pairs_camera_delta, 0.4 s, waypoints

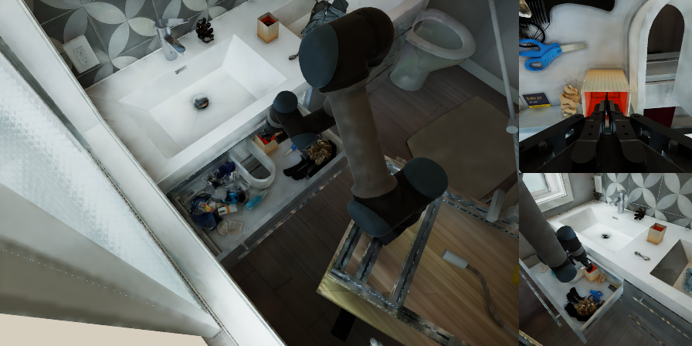R 40 -154 1344, -16 27 95, -81 51 -28, 5. Camera 983, 2 -45 -89

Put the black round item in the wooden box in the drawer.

position x=-5 y=+8 z=+32 rotation rx=+0.0 ry=+0.0 rz=-0.1 grip=-4
